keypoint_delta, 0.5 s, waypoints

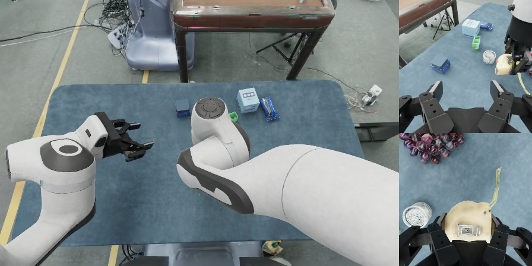R 19 745 249, -2 100 -2, -80 -2 -60, 61. L -178 620 274, 60 64 47, 60 3 -80, 71. Camera 871, 0 91 41, 100 0 0

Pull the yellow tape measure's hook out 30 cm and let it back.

R501591504473499479536503527 L501501499508500490491500512
